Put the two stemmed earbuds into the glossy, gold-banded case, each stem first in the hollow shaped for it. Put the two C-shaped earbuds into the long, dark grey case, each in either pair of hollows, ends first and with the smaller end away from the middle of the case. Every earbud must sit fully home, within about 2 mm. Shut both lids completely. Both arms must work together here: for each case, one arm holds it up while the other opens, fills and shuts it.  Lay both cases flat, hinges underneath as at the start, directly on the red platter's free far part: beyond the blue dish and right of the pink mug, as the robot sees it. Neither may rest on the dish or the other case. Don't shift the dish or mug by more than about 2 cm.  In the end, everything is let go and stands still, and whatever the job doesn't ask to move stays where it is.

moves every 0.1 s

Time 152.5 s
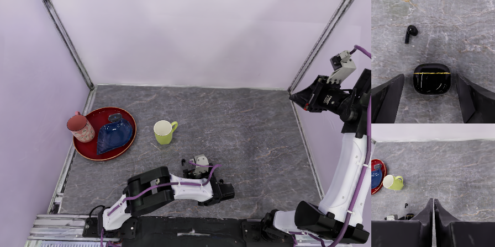C557 R583625362465540585591536521000 L510726336476550583596501527072

L504506500
L504505500
L503505500
L502505499
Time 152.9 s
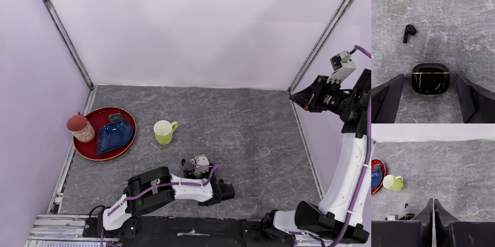C557 R583625362465540585591536521000 L510727336477550583596501527072

L502504499
L501502499
L501501499500499500460
L501500499500499500460
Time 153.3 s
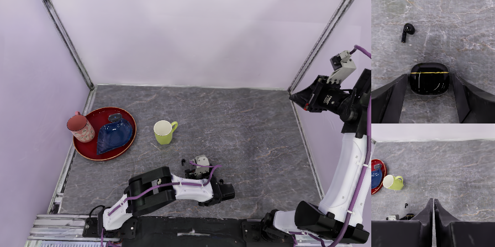C557 R583625362465540585591536521000 L511728336477550583596501526058

L501500499500499500468
L501500499499499500478
L501500499500499500478
L501500499500499500478
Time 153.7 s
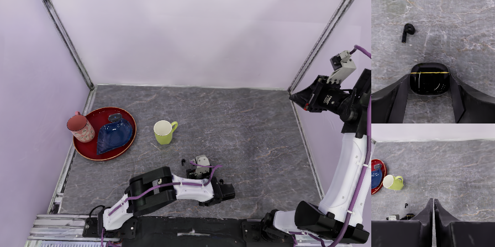C557 R583625362465540585591536521000 L511728336476550583596502527054

hold
hold
hold
hold
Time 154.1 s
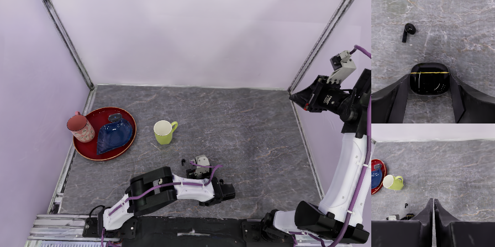C557 R583625362465540585591536521000 L511728336475550583596502528054

L501485499
L501470499
L501469500
R492499496499504497500 L514465505499503496490
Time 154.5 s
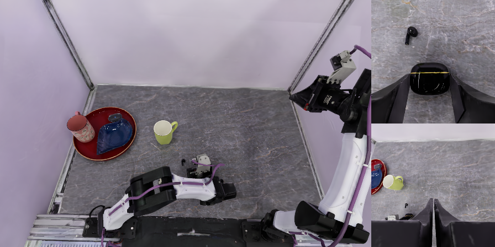C557 R583625362465540585591536521000 L510725336474550583596505528054

R485499493497508494500 L526462510498506493490
R484498492497509494500 L529463511498507492490
R487495487498512494500 L537468516499509490490
R494493484499515494500 L540475520499510489490
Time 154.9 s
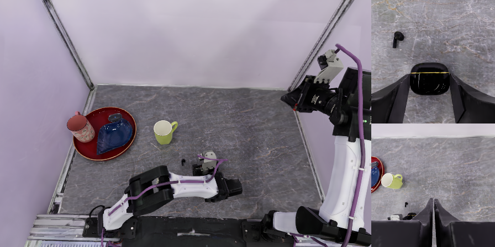C557 R576625361468544584593532519000 L516721337479552583597503523054

R495492483499517494500 L547481524499511489490
R497494486499513495500 L541482520500509489490
R504496491499511497500 L543484521501510490490
R510496495500509498500 L543489522502512492490
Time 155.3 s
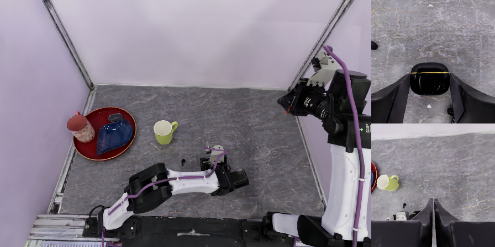C557 R573625358479546586596527509000 L528717342491554583599496514054

R509496496500507499500 L548490526502514492490
R505494496501504500500 L540489523503511492490
R504494496501503500500 L541483525505512491490
R503494496 L544478527506512491490
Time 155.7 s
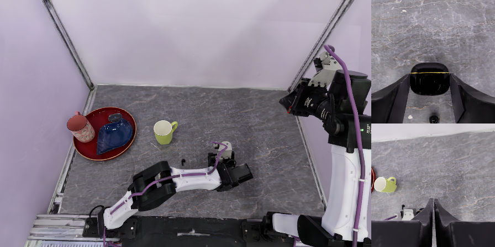C557 R574625358482547586596527506000 L536718347499554584600493505054

R502495497 L550474530508514490490
R501497498 L542475527507511490490
R501498498 L539472527509512491490
L539468528510513491490
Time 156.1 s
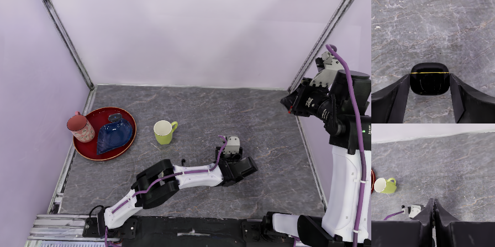C557 R574624357483547587596527505000 L547715353511550586599489493054

L545462533512514490490
L538465528511511490490
L536460530513511490490
L535456530515512491490
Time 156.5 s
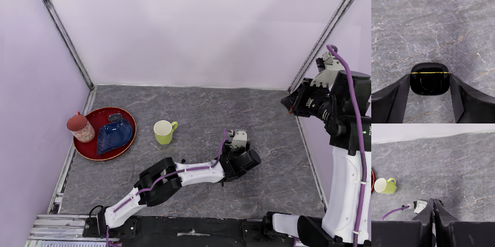C557 R574623357483546587596527505000 L556711359521543588598487483054

L539450533518513490490
L531455528515510490490
L528450528517509490490
L527446528519510491490
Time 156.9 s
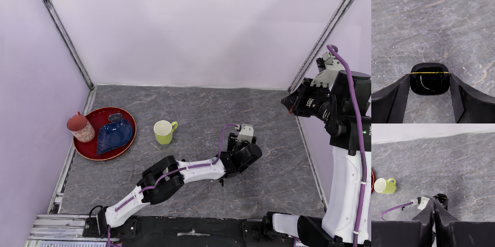C557 R575623357483546587596527505000 L562706365529535589596486474054

L528441530521510490490
L526436532523509490490
L522432533525509491490
L518433529524508491490
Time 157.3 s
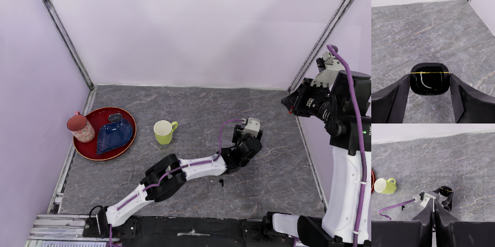C557 R575623357483546587596527505000 L569696373537519591593489464054

L514429527526507491490
L510426526528505491490
L508430522526505491490
L504427520528503492490
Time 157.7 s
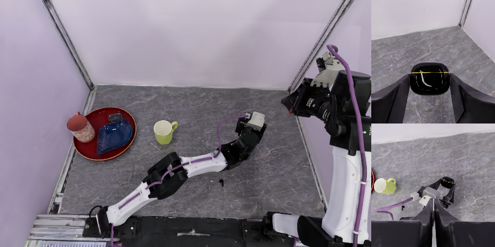C557 R575623357483546587596527505000 L571686380540502592591494460054

L499425520530502492490
L498430516527502492490
L492427514529501492490
L487424513531499493490
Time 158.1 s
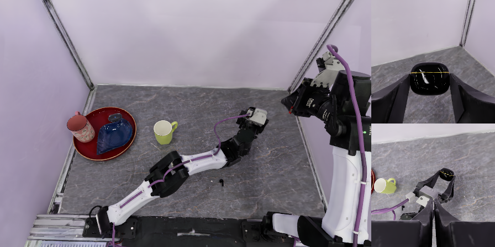C557 R575623357483546587596527505000 L571676385540484590591501460054

L489430509527499493490
L484428507529497492490
L478428505531495493490
L481437502527497493490
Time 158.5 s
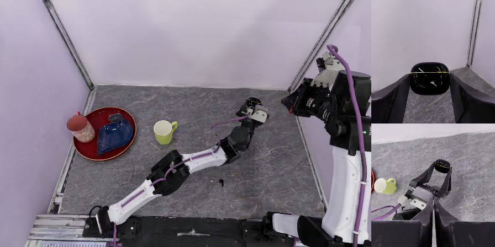C557 R575623357483546587596527505000 L569665388536466587593507464054

L475436499528495494490
L470434496530493494490
L466428490533490493490
L464426486536489492490
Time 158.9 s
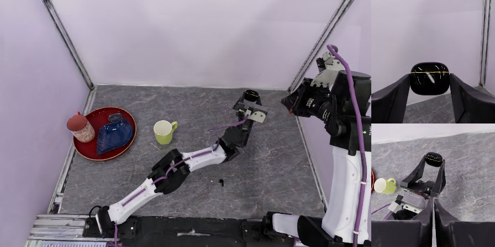C557 R575623357483546587596527505000 L564655389529450581596511473054

L467430474535489492490
L472434463534490493490
R493504505 L486445455528495494490
R487507508 L500455450522500494490
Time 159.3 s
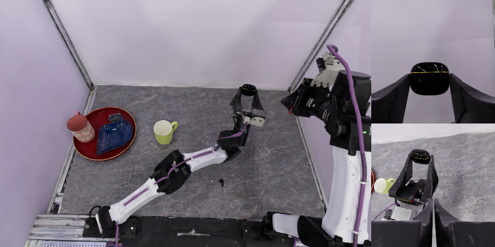C557 R574623357483546587596526504000 L558644385520432571598512484054

R486508509 L506465454516503495490
R484510510 L511472456513505496490
R488509509 L510476463511505497490
R488508509 L507478470510505497490
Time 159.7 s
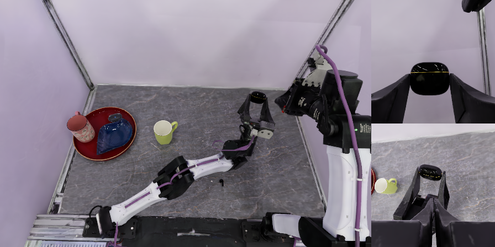C557 R570626359483547587596526505000 L564642374523429567597512480054

R489507508 L504478474509504497490
R492505507 L501478479509503497490
R492505507 L498478483509502496490
R491506507 L496478486509502496490
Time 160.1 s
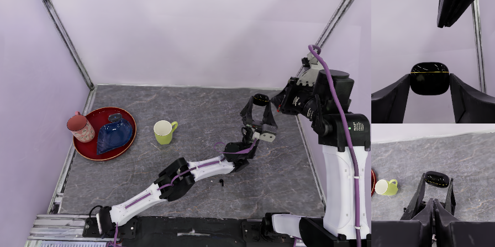C557 R568627361483547587596526505000 L565641372523429566597511478054

R490507507 L496479487509502497490
R489507506 L495480487509502497490
R490507507 L495480487508501497490
R490507507 L495480487508501497490
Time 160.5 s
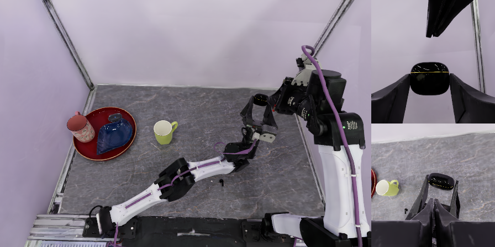C557 R566628362483546587596526505000 L565641371523427565597511478054

R493506506 L495481489507501498490
R495505505 L496484491506501498490
R497506504 L496487494504501498490
R497506503 L496490497
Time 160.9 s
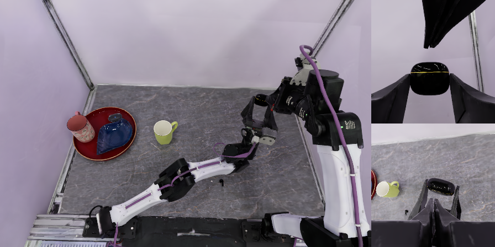C557 R565628362483546587596526505000 L565638368523423560597511477054

R496506503 L497493499
R496506503 L497494501
R497504502 L498495501
R498502501 L498495501
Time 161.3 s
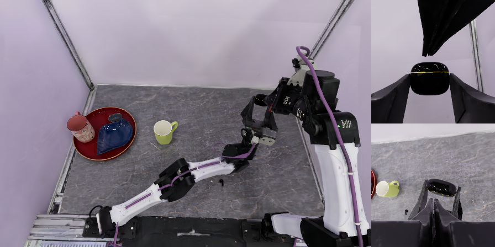C557 R564629363483547587596526504000 L565638368523423559597511477054

L498495501
L498495501
L498495501
L499496501
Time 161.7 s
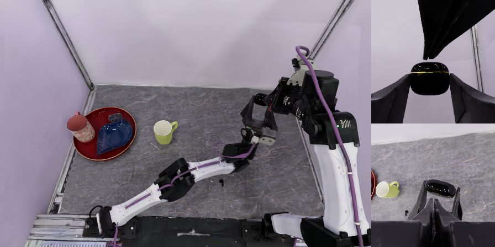C557 R564629363484546587596526504000 L564636368522423559597510477054

hold
L501503502
L502504502
L501504502
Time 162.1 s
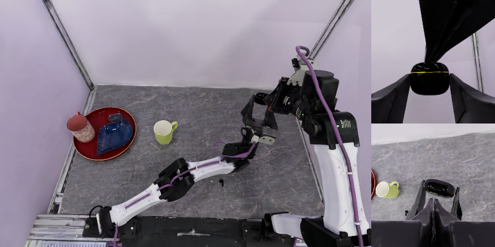C557 R564629363484546587596526504000 L564635368522423559597510477054

L501504501
L500503501
L500503501
L500503501
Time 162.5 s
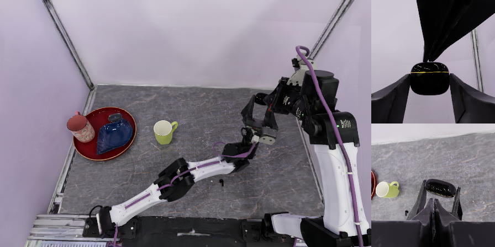C557 R564629363484546587596526504000 L565636368523423559597511477054

hold
hold
R500506502501501498500
R500512504503503497500
R501512507503503497500
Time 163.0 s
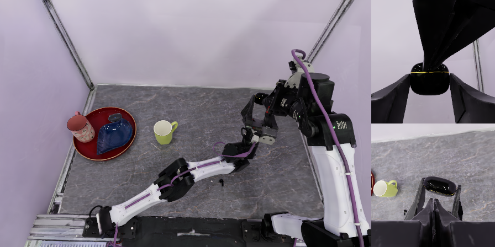C557 R563633363484548586597525504000 L564636368523423560597511477054

R503505511504503497500
R505495515505502498500
R505495516504502499500
R505498516
